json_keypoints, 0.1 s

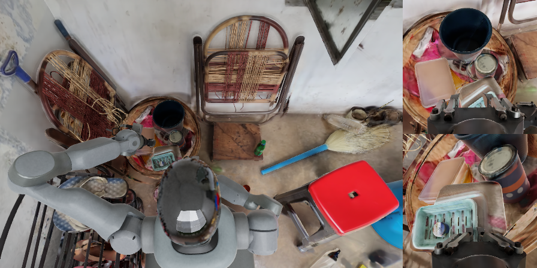R 444 155 222, 48 59 -65, 35 -81 -48, 5. L 470 252 444, 42 -10 -90, -23 -97 0, 42. Camera -83 -30 1608, 46 1 -89, 1 -100 -1
{"right": {"points": [386.6, 83.8, 299.9, 439.4, 164.9, 227.8, 448.2, 144.3, 215.6]}, "left": {"points": [419.3, 264.5, 551.8, 462.7, 221.8, 443.8, 477.1, 282.5, 443.7]}}

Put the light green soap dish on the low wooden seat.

{"right": {"points": [386.5, 82.8, 304.0, 440.4, 161.6, 230.6, 447.2, 145.4, 221.0]}, "left": {"points": [419.3, 264.5, 551.9, 462.5, 221.5, 443.8, 477.3, 283.1, 443.7]}}
